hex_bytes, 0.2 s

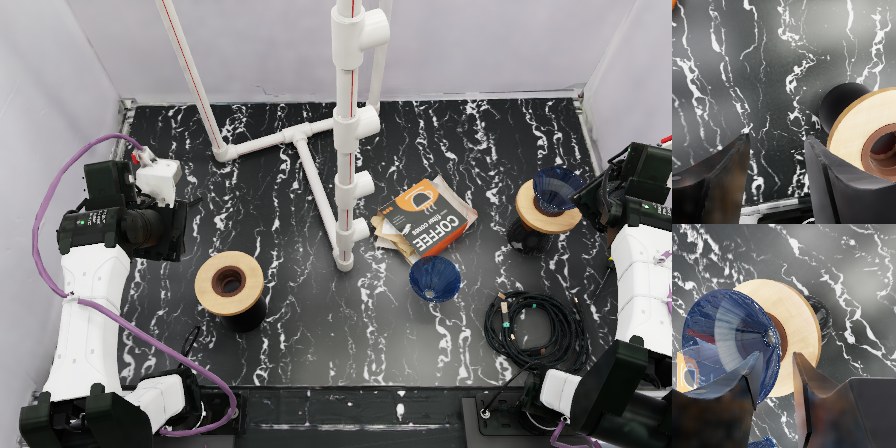R 419 775 493, 23 70 68, 66 40 -63, 22. L -303 785 421, 10 83 54, 98 0 -17, 40. Camera 976, -2 86 50, 100 2 0

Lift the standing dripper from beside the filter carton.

7C67E66B08257DB7CAC0D8008008008008008008E0
